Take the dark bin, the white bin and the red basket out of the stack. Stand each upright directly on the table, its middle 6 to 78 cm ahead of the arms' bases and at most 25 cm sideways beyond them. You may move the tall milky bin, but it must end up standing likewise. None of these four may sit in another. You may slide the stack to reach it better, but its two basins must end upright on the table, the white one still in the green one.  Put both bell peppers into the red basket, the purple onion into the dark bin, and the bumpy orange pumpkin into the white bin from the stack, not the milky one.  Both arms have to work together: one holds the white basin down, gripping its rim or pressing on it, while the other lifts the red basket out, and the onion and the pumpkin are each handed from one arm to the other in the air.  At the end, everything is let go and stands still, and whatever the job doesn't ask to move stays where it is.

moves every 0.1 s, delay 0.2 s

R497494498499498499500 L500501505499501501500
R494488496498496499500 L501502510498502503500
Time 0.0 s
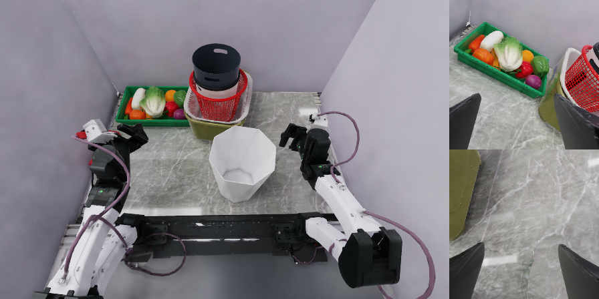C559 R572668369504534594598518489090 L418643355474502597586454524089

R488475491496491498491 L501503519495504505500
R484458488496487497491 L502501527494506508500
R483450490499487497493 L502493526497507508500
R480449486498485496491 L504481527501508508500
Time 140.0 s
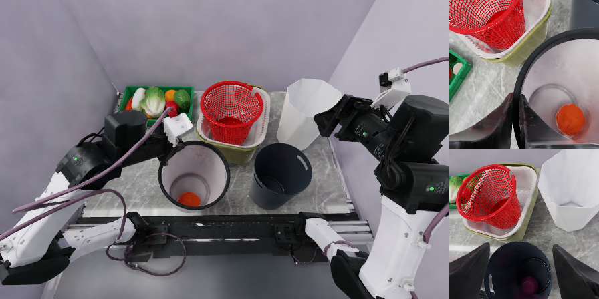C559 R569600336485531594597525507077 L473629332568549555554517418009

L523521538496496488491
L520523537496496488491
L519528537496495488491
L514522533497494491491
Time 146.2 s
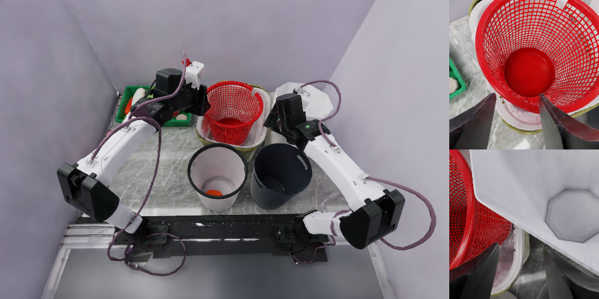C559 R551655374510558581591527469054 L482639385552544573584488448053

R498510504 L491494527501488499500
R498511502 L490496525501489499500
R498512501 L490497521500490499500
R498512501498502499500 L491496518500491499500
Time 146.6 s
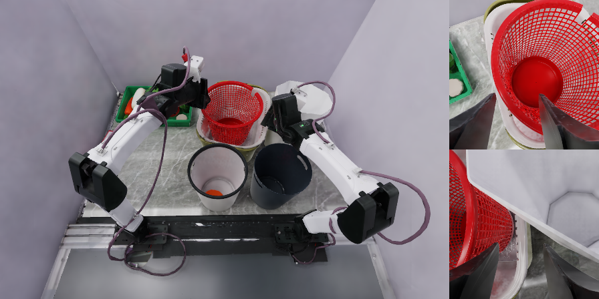C559 R550656377511557581590528468054 L482640393545545577589486456053

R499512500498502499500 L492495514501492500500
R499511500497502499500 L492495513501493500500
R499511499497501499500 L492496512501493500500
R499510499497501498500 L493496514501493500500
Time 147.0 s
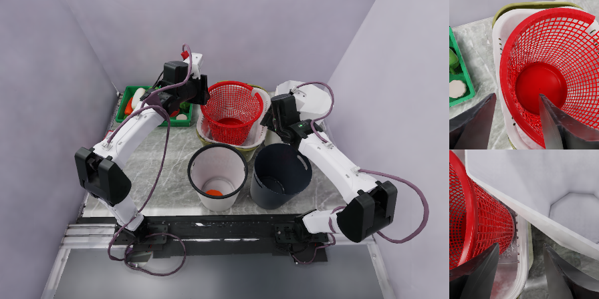C559 R549657377512557582590528467054 L481641398541545580591485462053

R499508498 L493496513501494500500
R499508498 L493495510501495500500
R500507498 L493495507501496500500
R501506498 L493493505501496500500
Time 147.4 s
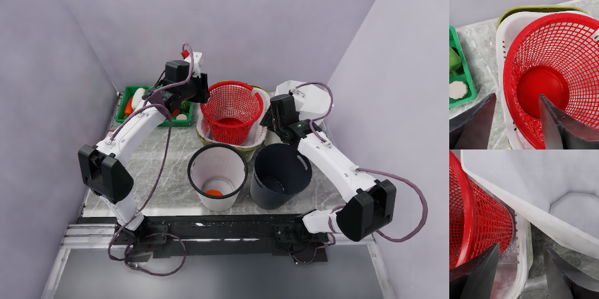C559 R549658378512557581590527467054 L481642400538545581592485465053

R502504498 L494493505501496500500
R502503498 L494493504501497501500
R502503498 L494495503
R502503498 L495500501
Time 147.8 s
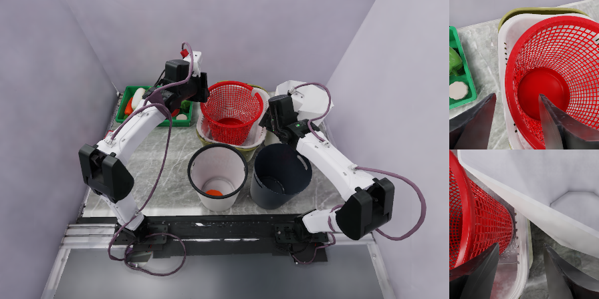C559 R549659378513558581590527466054 L480640401537543582593485466053

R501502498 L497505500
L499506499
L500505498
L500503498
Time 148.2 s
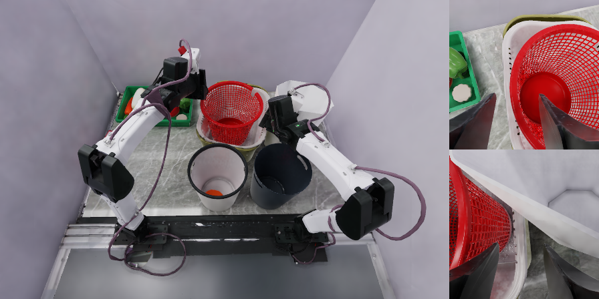C559 R549660377514559580590526466054 L479639402535543583594485468053

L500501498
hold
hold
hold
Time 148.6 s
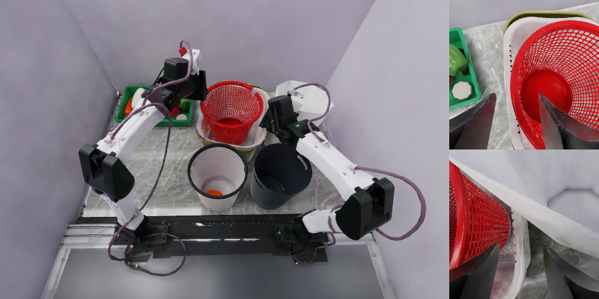C559 R549660377514559580590526466054 L479640402535544582594485468053

R499497499
R498495497
R496490493
R495485490
R494478488
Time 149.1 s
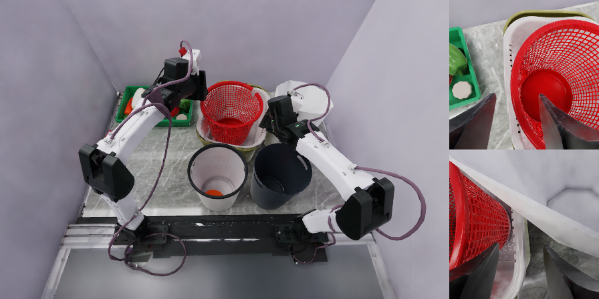C559 R549660376514559579591525466054 L479640402535545582594485468053

R493470487503501502500
R494462487505501503500
R494458487506501503500
R496458486506502503500
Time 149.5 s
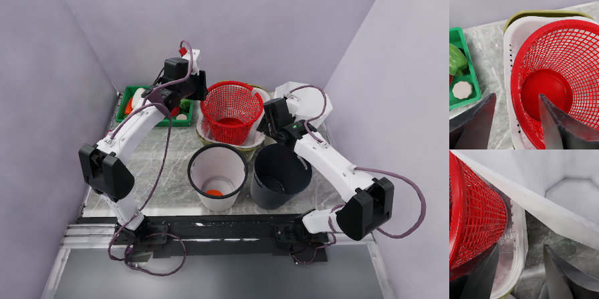C559 R546660372514563577591522466054 L479640402535545582594486468053

R497460486505502503500
R498459486505502502500
R500456486505502502500
R503446485504502501500
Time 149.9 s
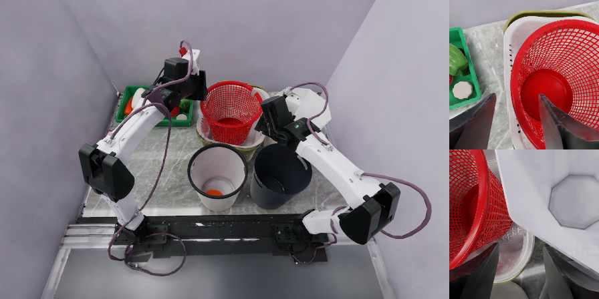C559 R543653368513562578591523467054 L479640402535545582594486468053

R507438483503501501500
R521435484499499499500
R534441485495497496500
R544461491491495493500
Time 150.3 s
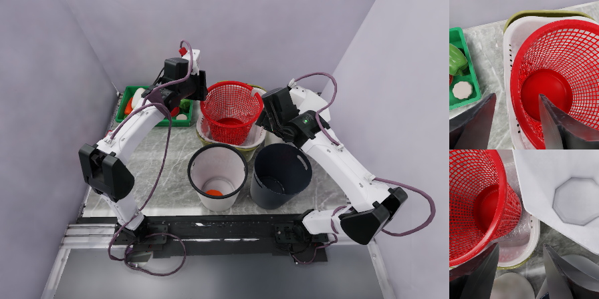C559 R543637365511558580591527468054 L479640402535545582594486468053

R548478496489492492500
R545490498488489492500
R527494497491489495500
R524493502495488496500
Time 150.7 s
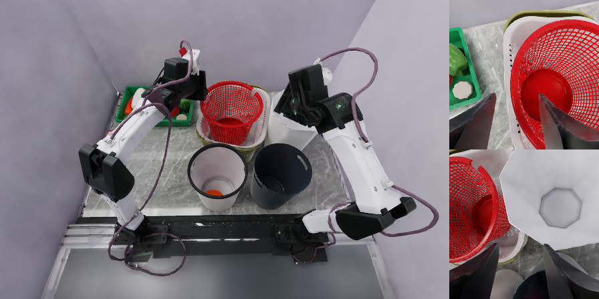C559 R558626365515563576592520465054 L479640402535545582594486468053

R525495506497487497500
R534494512498487497500
R528491511500490498500
R524492514502488499495
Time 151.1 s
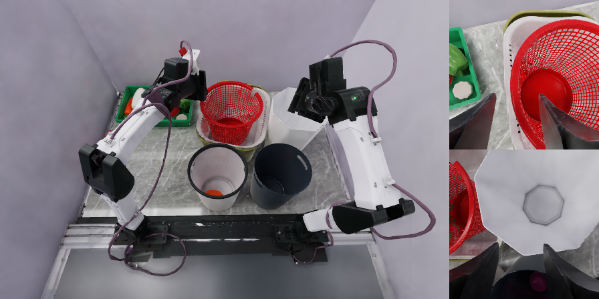C559 R569628366514569571594514468054 L479640402535545582594486468053

R523494516504487499495
R531495519505487498500
R526495519506490498500
R523500520506488498500
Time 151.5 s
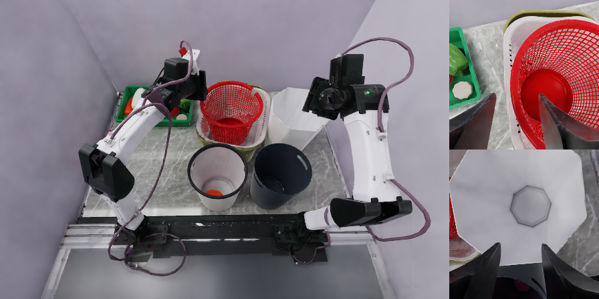C559 R579629368511570570595512473050 L479640402535545582594486468053

R521503520506488498500
R523504519506488498500
R524503519506490497500
R515500517507490498500
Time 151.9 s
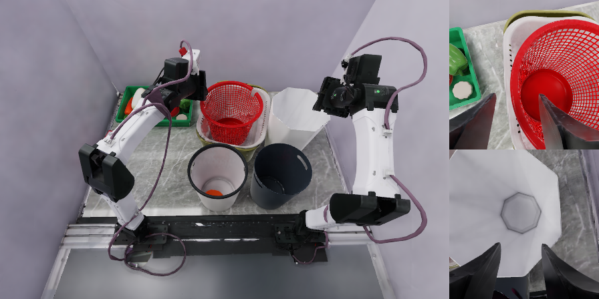C559 R588632371509570571597510477050 L479640402535545582594486468053

R511498516507491498500
R509496514507492499500
R510495513507493499500
R509496512506494499500
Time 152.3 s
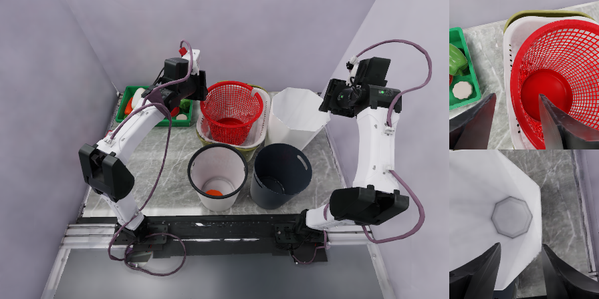C559 R593634373507569572598509482050 L479640402535545582594486468053

R508497511505494499500
R508497510505495499500
R509498510505495499500
R507497509505495499500
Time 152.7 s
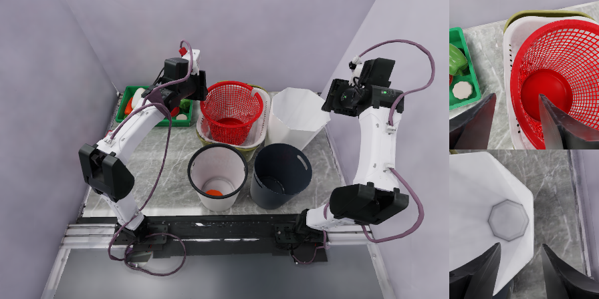C559 R596635375506568573598508484050 L479640402535545582594486468053

R504495509505495499500
R502494508505496499500
R501494507505496500500
R501494507505496500500
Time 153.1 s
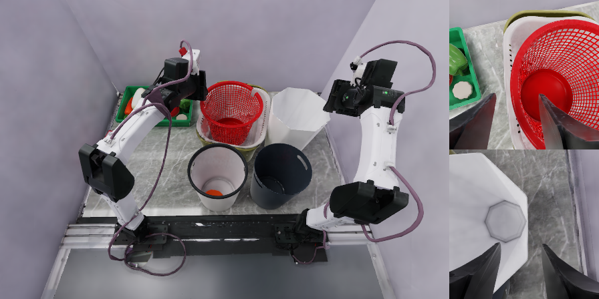C559 R598635375506568573599507485050 L479640402535545582594486468053

R501494507505497500500
R501494506504497500500
R500495504503498500500
R500497502
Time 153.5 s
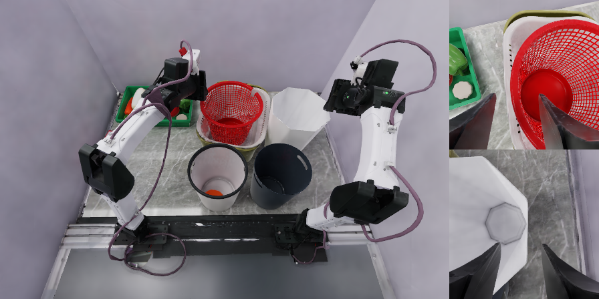C559 R598635377505566575599508487050 L479640402535545582594486468053

hold
hold
hold
hold
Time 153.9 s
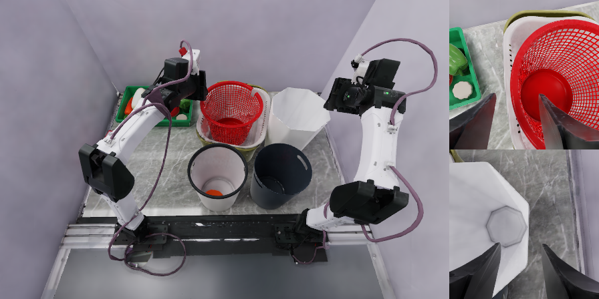C559 R598634377503564576599508489050 L479640402535545582594486468053

R501507501
R502513503
R503521506
R503522508
R503517509
R502512509503501499500
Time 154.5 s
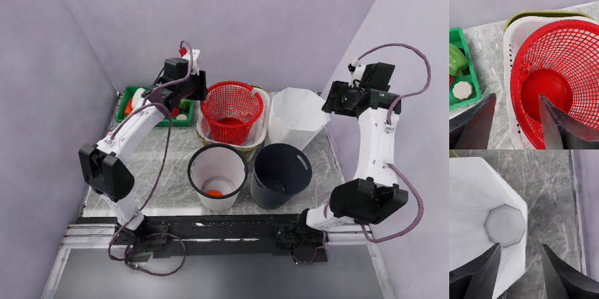C559 R598639378503566575599508489050 L479640402535545582594486468053

R502505507503501499500
R501504507503501499500
R501503506
R501506506
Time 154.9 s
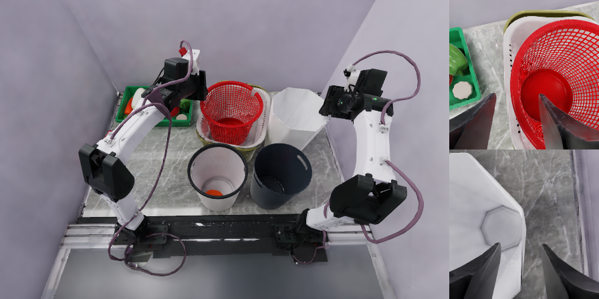C559 R599645381503566575599508489050 L479640402535545582594486468053

R500507506
R500507506
R499506505
R499506504
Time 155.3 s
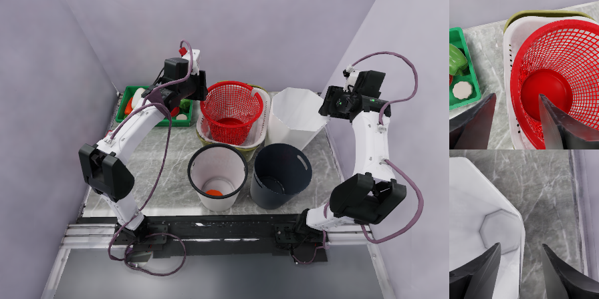C559 R599646382503565576599508489050 L479640402535545582594486468053

R499506504
R500505503
R500505502
R499504501
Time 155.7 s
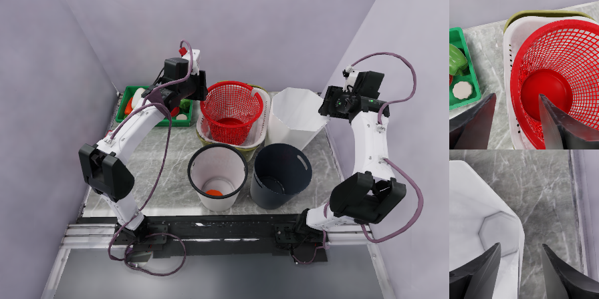C559 R600647383504564577599508489050 L479640402535545582594486468053

R499504500
R499504500
R499504500
R499503500
R499502500
hold
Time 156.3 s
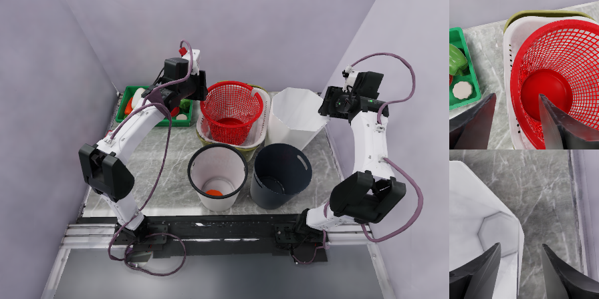C559 R600647383504564577599507488050 L479640402535545582594486468053

R498501500
R498500500
hold
hold
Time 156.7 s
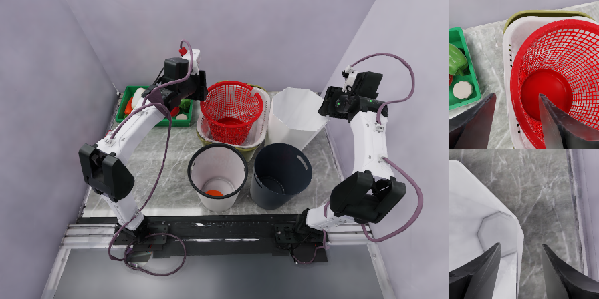C559 R600648383505565576599507488050 L479640402535545582594486468053

hold
hold
R500500500500500500460
R500500500500500500460
R500500500500500500461
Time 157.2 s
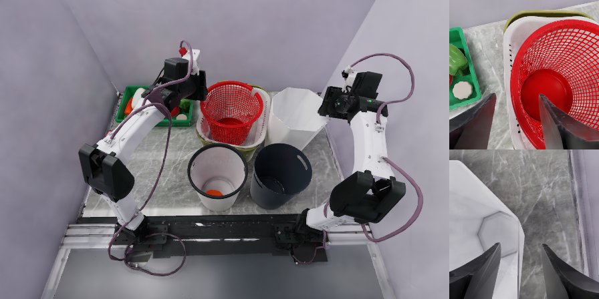C559 R600648383505565576599508488044 L479640402535545582594486468053

R500500500500500500488
R500500500500500500495
hold
hold
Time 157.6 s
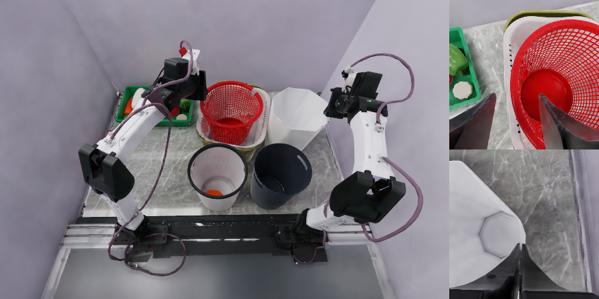C559 R599648383504564576599508488002 L479640402535545582594486468053

hold
R500494500
R500488500
R506477505
R511467510
R521466518501501500499
R528467523503502500499
R532470524505502500499
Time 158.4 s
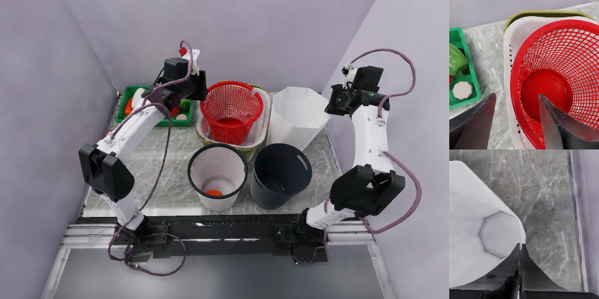C559 R602646387504568573599507488002 L479640402535544582594486468053

R534478524505502501499
R530482522506501501499
R525483520506500502499
R517480514507499502499
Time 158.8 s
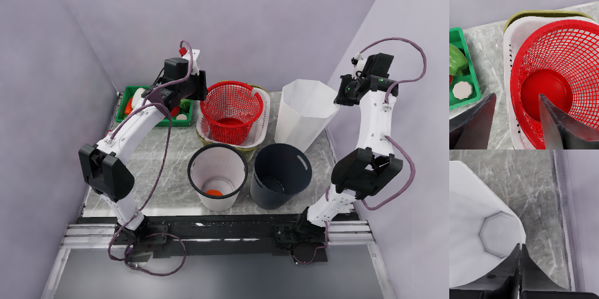C559 R613645395509569572598505483002 L479640402535544582594486468053

R511482511507498502499
R508486507507498501499
R507490506507498501499
R508492508507499501499
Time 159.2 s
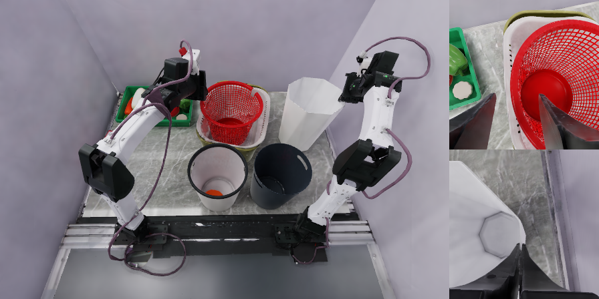C559 R618647398508569572598506483002 L479640402535544582594486468053

R508493508507499500499
R507496507506499501499
R505499506506499501499
R504501504505499501499
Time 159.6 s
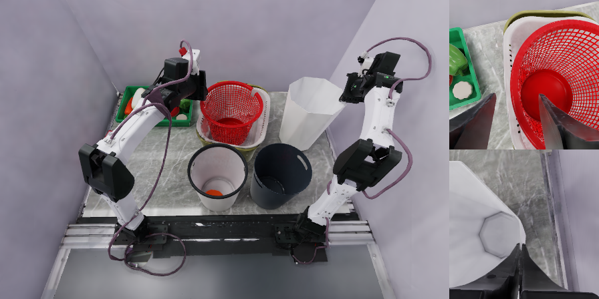C559 R619647399508568573598507483002 L479640402535544582594486468053

R504503503504500500499
R503503500
R503502498
R503501496
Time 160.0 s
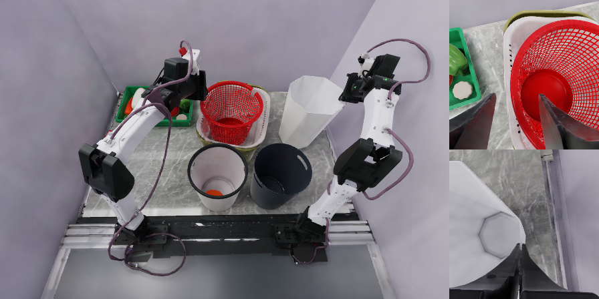C559 R619648401506565576599508486002 L479640402535544582594486468053

R503501495
R503501495
R503501495
R503501495
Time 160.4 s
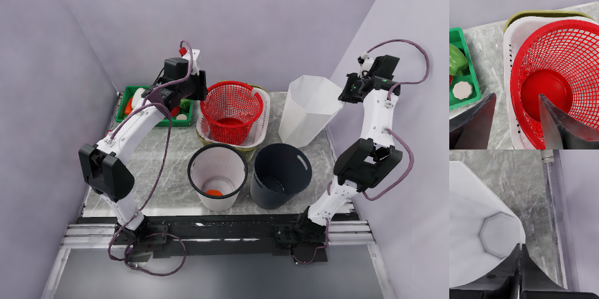C559 R619648402506564577599508486002 L479640402535544582594486468053

R503501495
R503501495
R504501495499501500540
R504501495499501500540
R503500495499501500533
R502498496
R502497496
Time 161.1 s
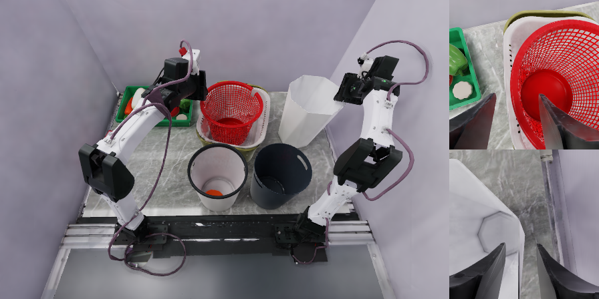C559 R620649401507565576599508485040 L479640402535544582594486468053

R502497497
R501497497
R500490495
R500483492
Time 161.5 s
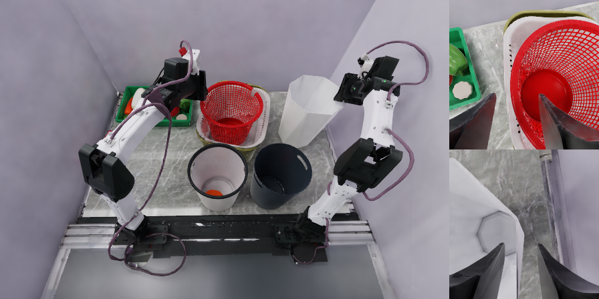C559 R620649401507565576598508484040 L479640402535544582594486468053

R498468486
R498450483
R485444477503500500500
R471449472501501501500
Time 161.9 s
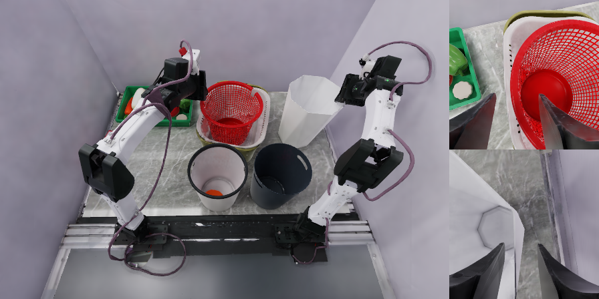C559 R620647398507567574598508483040 L479640402535544582594486468053

R459469469498501503500
R453475469499502503500
R449476472501502503500
R461484478500503503500
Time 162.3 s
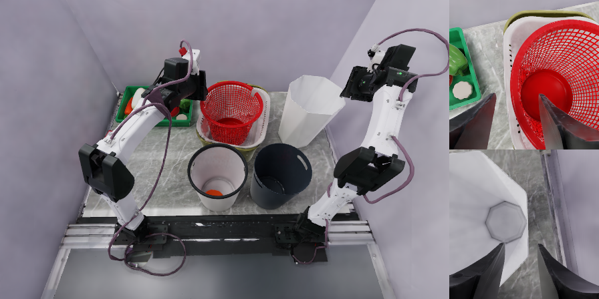C559 R615635392508567574598508482040 L479640402535544582594486468053

R465489481500504503506
R465496483499505503506
R458500480498505504505
R465495484500504503500
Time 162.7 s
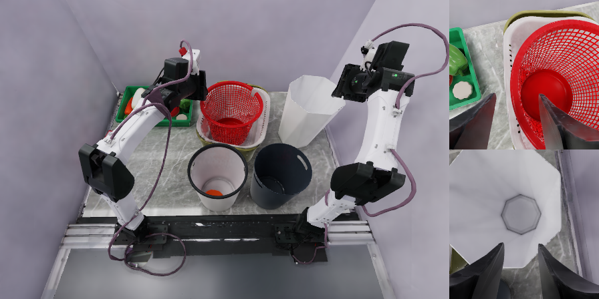C559 R602630384508566574598510481046 L479640402535544582594486468053

R466494484501505503500
R466497485502506503500
R459504484501506503500
R466501489502505503500
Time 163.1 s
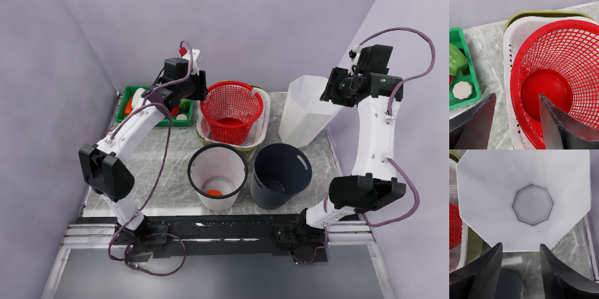C559 R591629379508568573597512479046 L479640402535544582594486468053

R469501494504507503506
R470505498505508503506
R464512498505508503500
R469507501505506503500
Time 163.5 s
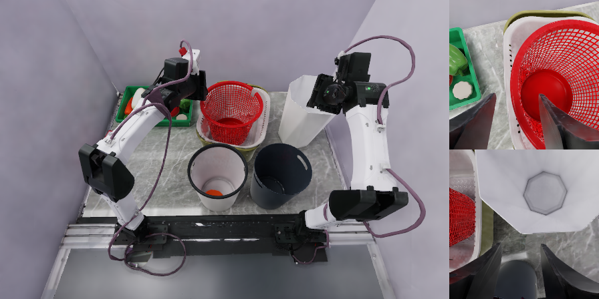C559 R580632375508569572596513477050 L479640402535544582594486468053

R473507506507507503500
R475509509509509503500
R470518509509509504500
R472512508508506503500
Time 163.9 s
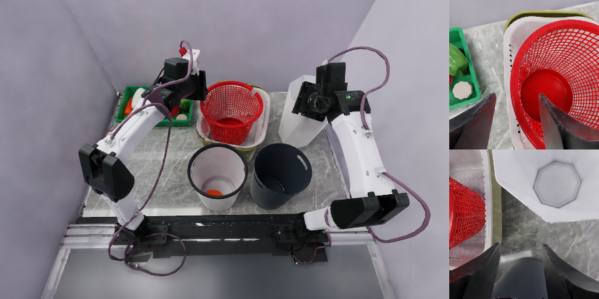C559 R570639373510569571595515473052 L479640402535544582594486468053

R476511512510507504500
R478512515511508504500
R474517514510507504500
R475514513509506504500
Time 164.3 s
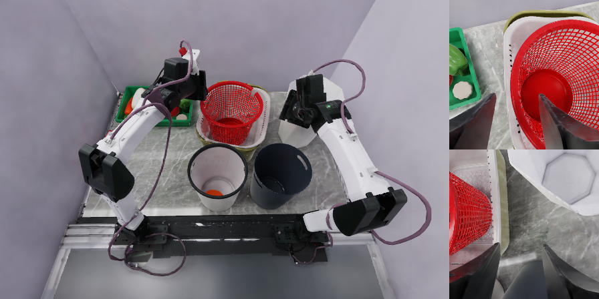C559 R561648373511568572594517470052 L479640402535544582594486468053

R480509514510506504500
R484507514510506504500
R486508512508505504500
R487505511507504503500
